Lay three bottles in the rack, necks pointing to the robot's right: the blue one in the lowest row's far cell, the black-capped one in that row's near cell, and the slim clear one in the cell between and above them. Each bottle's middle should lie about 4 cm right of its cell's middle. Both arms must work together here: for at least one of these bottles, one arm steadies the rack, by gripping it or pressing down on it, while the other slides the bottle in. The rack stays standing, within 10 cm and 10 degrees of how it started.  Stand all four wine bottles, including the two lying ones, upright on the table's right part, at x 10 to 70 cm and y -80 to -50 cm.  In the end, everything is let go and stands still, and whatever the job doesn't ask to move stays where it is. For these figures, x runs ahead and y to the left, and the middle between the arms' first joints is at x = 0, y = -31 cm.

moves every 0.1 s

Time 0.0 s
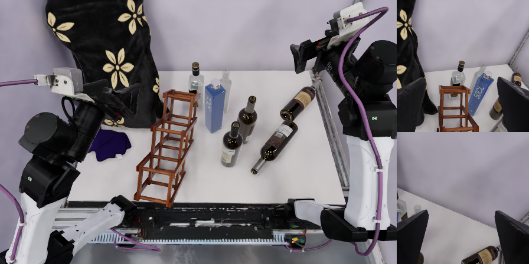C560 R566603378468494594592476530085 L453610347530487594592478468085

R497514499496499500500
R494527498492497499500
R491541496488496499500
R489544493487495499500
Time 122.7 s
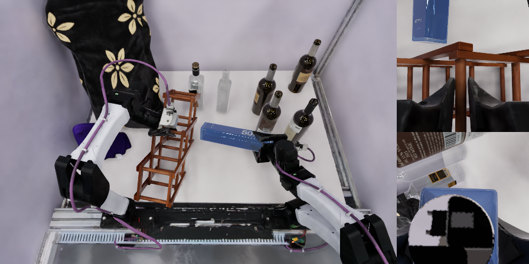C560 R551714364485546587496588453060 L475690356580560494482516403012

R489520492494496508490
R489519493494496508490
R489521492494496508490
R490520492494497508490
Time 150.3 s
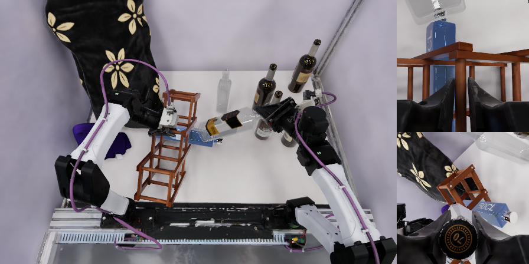C560 R545669368458521588548588502027 L475690356580560495481516403012

R491531481492502517490
R491533481491502517490
R490534481491503517490
R491531483491503517490
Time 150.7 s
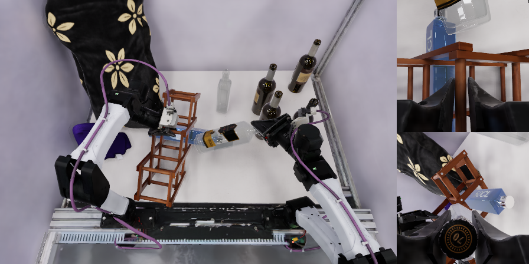C560 R543680360456522587541591498027 L475690356580560495481516403012

R491533482491503517490
R492534483491503518490
R493532484491503517490
R493534484491503515490
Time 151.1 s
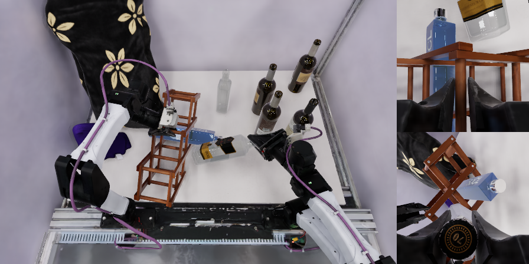C560 R541692354455523586534594493027 L475690356580560495481516403012

R494530486492503514490
R495528488493503512490
R496524491493503511490
R497515496493503510490
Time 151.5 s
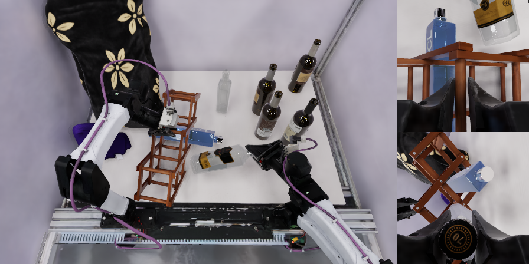C560 R540701349454525585532594490027 L475690356580560495481516403012

R497512497494502510490
R497511497494502509490
R497513496495501508490
R496513496494501507490
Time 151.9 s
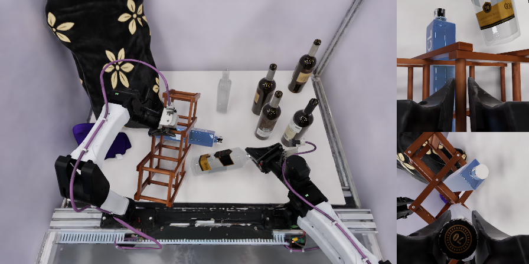C560 R540704347454525585531594489027 L475690356580560495481516403012

R496512496494501507490
R496512496494501507490
R496513496494501507490
R497513497494501506490
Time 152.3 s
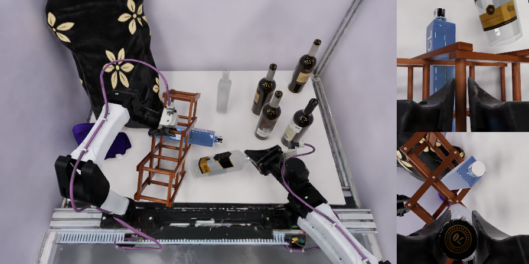C560 R540706346454525585532594490027 L475690356580560495481516403012

R497510498494501506490
R497507499494501507490
R497505499494501507490
R497505499494501507490
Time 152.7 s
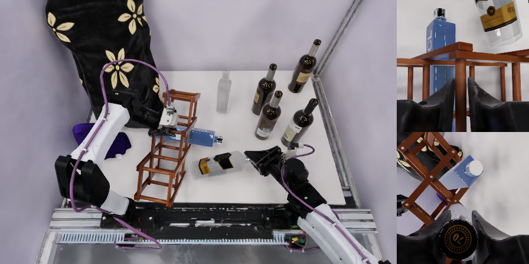C560 R540707346454525585532594489027 L475690356580560495481516403012

R497505499494501507490
R497504499495501507490
R497502500496501506490
R497498500498501505490
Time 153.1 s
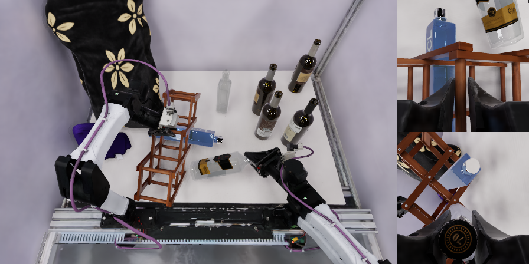C560 R540709345453527584529595486027 L475690356580560495481516403012

R498495501499500504490
R499495501
R500497501
R500498500
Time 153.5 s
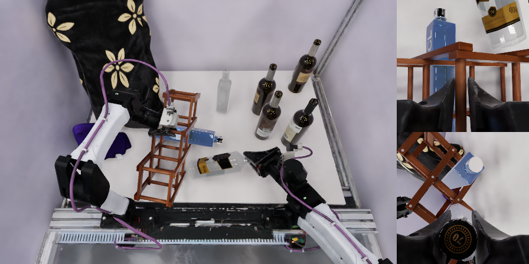C560 R539708346453526584526595485027 L475690356580560495481516403012

hold
hold
hold
hold
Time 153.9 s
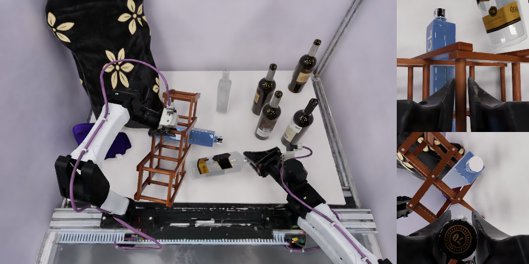C560 R539708345452526584525595485027 L475690356580560495481516403012

hold
R499499500
hold
R499497501500501498490
R500494502500502497490
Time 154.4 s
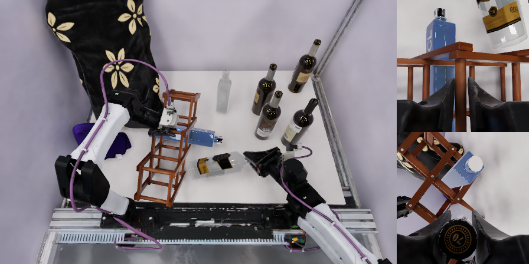C560 R539708345452527584526595484027 L475690356580560495481516403012

R502490504499503495490
R504486505499503495490
R505483506499504494490
R505486504498504494490
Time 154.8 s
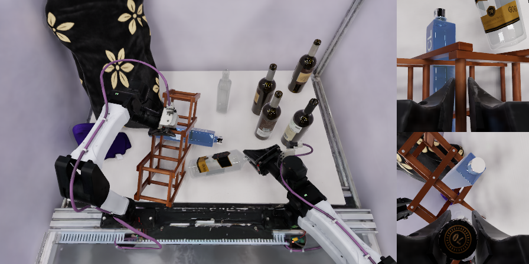C560 R539705347454529584528594483027 L475690356580560495481516403012

R502494502498503494490
R499499501498503495490
R496503499498502496490
R494503499499502497490
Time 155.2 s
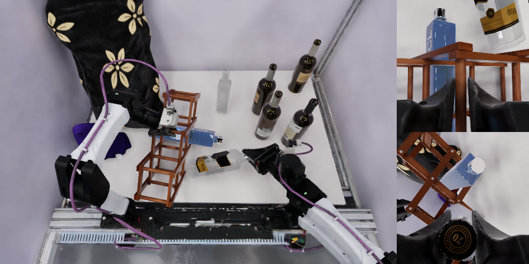C560 R538706346455532583531593481027 L475690356580560495481516403012

R498499501500503498490
R501497503500504499490
R503494504501504500490
R503493504501504501490
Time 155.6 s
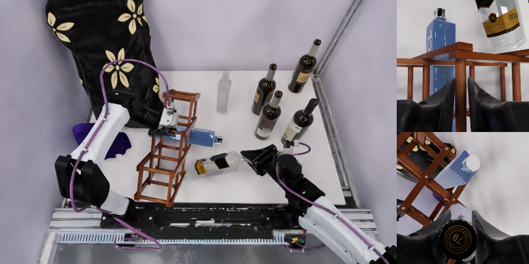C560 R537707346456534583534592480027 L475690356580560495481516403012

R502493503501503501490
R502493503501503501490
R498493503501502502490
R494492503501502502490
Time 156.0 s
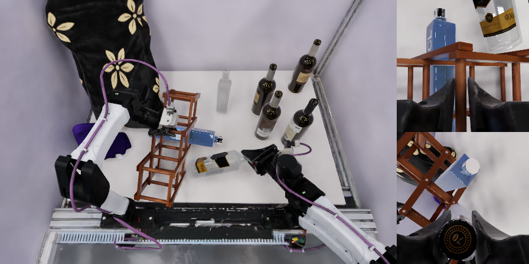C560 R537707347458534584533592479027 L475690356580560495481516403012

R492492503502501502490
R491490503503501503490
R491488505504501503490
R494488505504502503490
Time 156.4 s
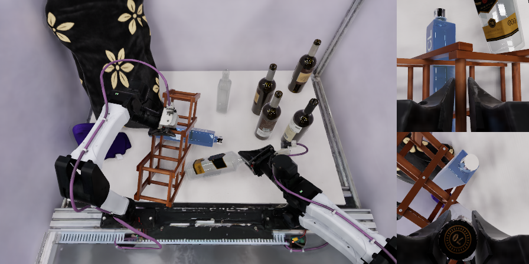C560 R535708346457536583534591478027 L475690356580560495481516403012

R494489505504502504490
R494491504504502503490
R492493504504502503490
R492497503503502503490
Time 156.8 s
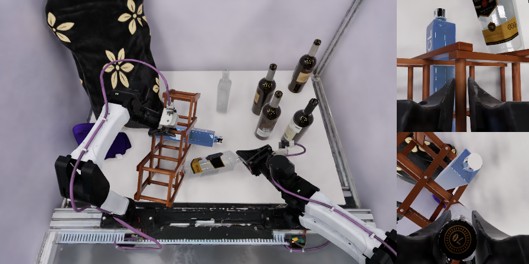C560 R532708346457535583534592479027 L475690356580560495481516403012

R493499503502502503490
R494500503502503503490
R497500503502503502490
R497502502502503502490
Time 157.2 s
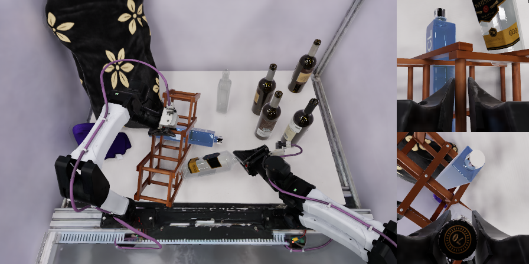C560 R530708346457534584533592479027 L475690356580560495481516403012

R497504501502503503490
R497506500502504503490
R496509498502504503490
R498512498502504502490
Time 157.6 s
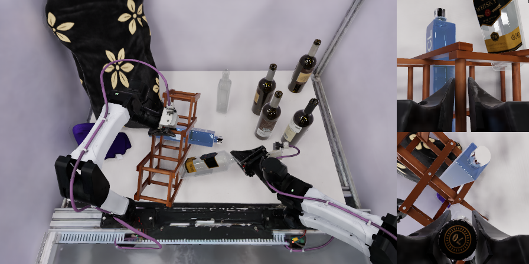C560 R527707346457532584530593481027 L475690356580560495481516403012

R500515499501505502490
R503514500501505501490
R503512500501506502490
R501510499502506503490
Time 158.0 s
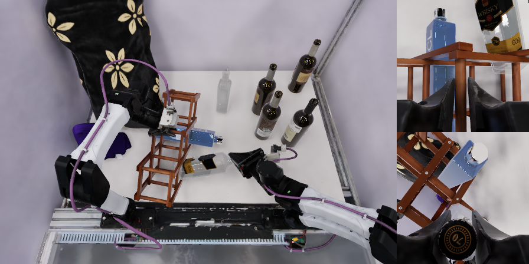C560 R526710345458531585529594480027 L475690356580560495481516403012

R500511498502506503490
R501512498502506504490
R502512499502507504490
R503511499502507504490
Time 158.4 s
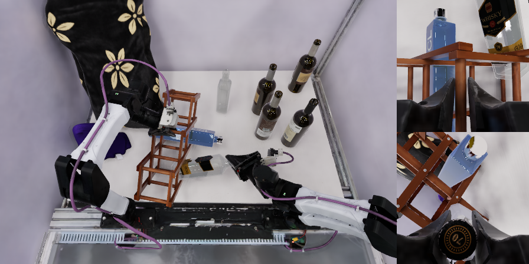C560 R523712344459530586527594480027 L475690356580560495481516403012

R503510499502508504490
R504509498502508504490
R505510498502509505490
R506510499503509505490
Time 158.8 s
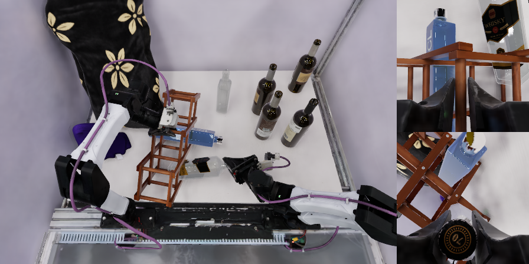C560 R520713342460528587523595480027 L475690356580560495481516403012

R507510500503510505490
R507509500503510505490
R507505500503510505490
R506502501503509506490
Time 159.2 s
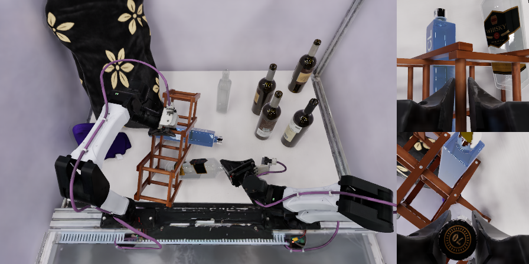C560 R518716341463526589520596480027 L475690356580560495481516403012

R506500502503509506490
R506499503503510507490
R505498503504510507490
R504495503504510508490
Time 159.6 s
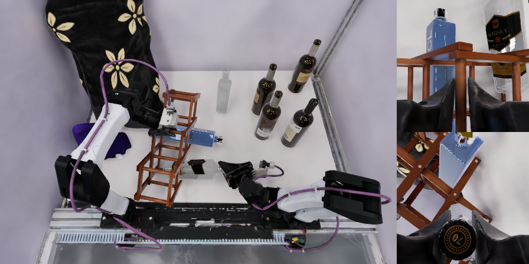C560 R516717340465525590516597480027 L475690356580560495481516403012

R503493504504510508490
R502490504504510509490
R503489505504510508490
R502489505504510508490
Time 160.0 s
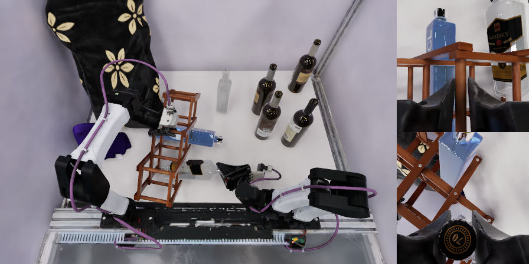C560 R514718339467522592512597481027 L475690356580560495481516403012

R502491504504510508490
R502494504504511508490
R502496503504511507490
R503495503504512507490
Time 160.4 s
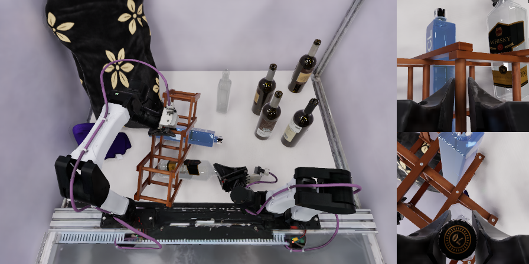C560 R512719338469520593508598482027 L475690356580560495481516403012

R504494504504512508490
R505494504504512508490
R505494506504511507490
R505494506504510505490
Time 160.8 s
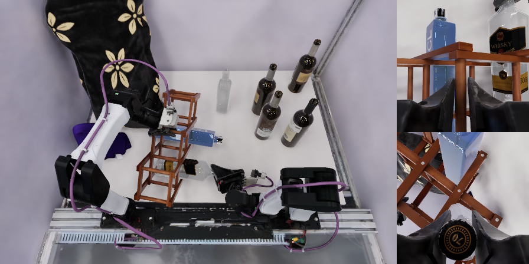C560 R509719338471518594503598482027 L475690356580560495481516403012

R504494507504509504490
R503494507504509503490
R502495506503508503490
R502495505503507502490
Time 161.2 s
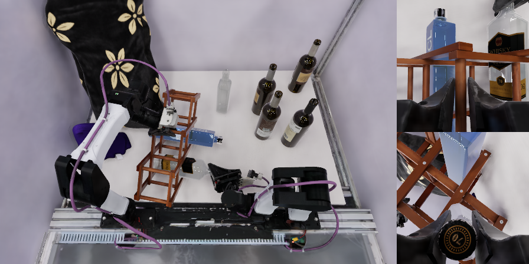C560 R506719339473516595500599484027 L475690356580560495481516403012

R505496505503507502490
R505497505503506501490
R504497505503506500490
R502497505503506499490
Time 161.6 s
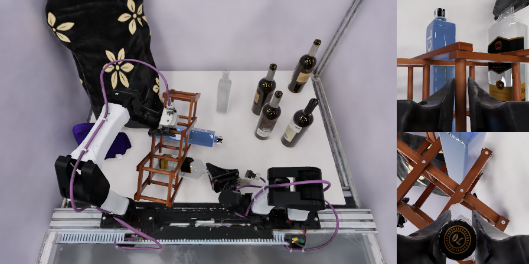C560 R504719339474515595499599484027 L475690356580560495481516403012

R501497506504506497490
R501497506504505497490
R501497506504505496490
R504497506504505496490
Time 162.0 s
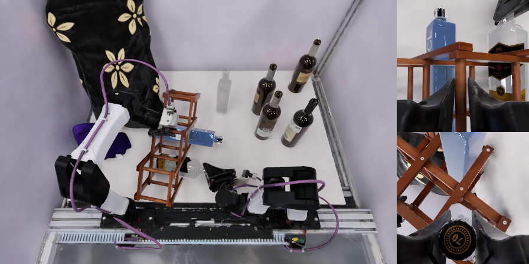C560 R502719340474514595500599485027 L475690356580560495481516403012

R504499506503505497490
R504502505503504498490
R504504505502504499490
R503506504502503499490
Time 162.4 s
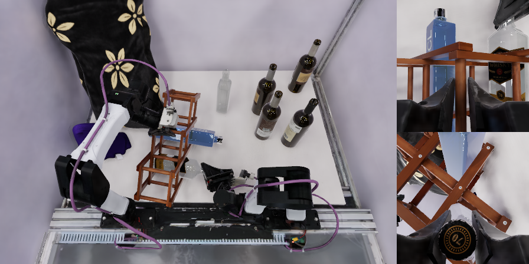C560 R500720340474514596500599486027 L475690356580560495481516403012

R503506504502503499490
R503505504502503499490
R503505504502503499490
R503504504502502499490
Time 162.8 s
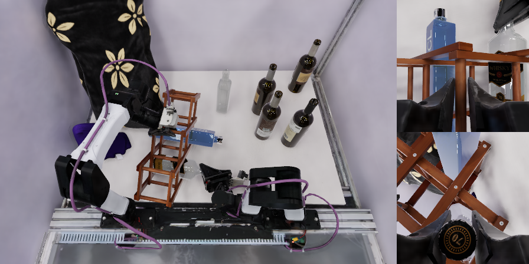C560 R498722340474513596499599486027 L475690356580560495481516403012

R503505503501502500490
R503507503
R503507503501501500490
R502508503
